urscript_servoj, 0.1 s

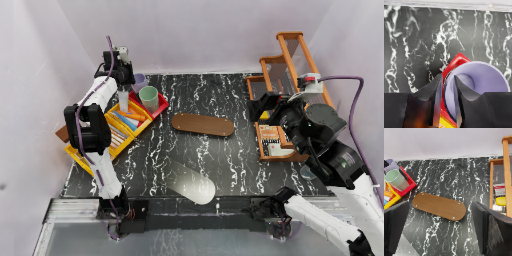R joints 34 43 64 -29 20 18, 244 -196 380, 96 23 -13, 19 -95 -25, 90. L joints 3 119 100 -19 4 -3, 570 314 156, 80 -4 -60, 2 -100 9, 11. Camera -123 11 849, 51 2 -86, 0 -100 -2
servoj([0.5943, 0.7494, 1.1198, -0.5128, 0.3440, 0.3186]) # right
rq_move(0) # right
servoj([0.0515, 2.0745, 1.7534, -0.3347, 0.0660, -0.0589]) # left
rq_move(224) # left

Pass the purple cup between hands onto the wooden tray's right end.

servoj([0.0519, 2.0661, 1.7784, -0.3706, 0.0711, -0.0654]) # left
rq_move(255) # left
